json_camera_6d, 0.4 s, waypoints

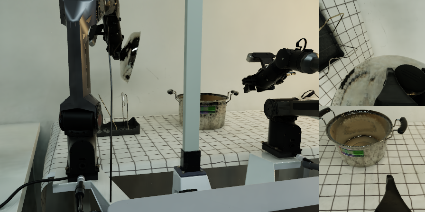R 336 -62 1044, -20 34 92, 97 -4 23, 44. L -167 -209 1143, 0 54 84, 9 -84 54, 36. Camera 326, 1 -98 -19
{"right": {"position": [0.336, -0.062, 1.044], "rotation": [-0.115, -0.941, 0.319, 0.972, -0.041, 0.230], "gripper": 0.044}, "left": {"position": [-0.167, -0.209, 1.143], "rotation": [-0.996, -0.075, 0.052, 0.091, -0.838, 0.538], "gripper": 0.036}}

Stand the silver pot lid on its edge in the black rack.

{"right": {"position": [0.336, -0.062, 1.044], "rotation": [-0.116, -0.940, 0.320, 0.973, -0.042, 0.229], "gripper": 0.044}, "left": {"position": [-0.184, -0.192, 1.129], "rotation": [-0.999, -0.012, -0.037, -0.012, -0.805, 0.593], "gripper": 0.000}}
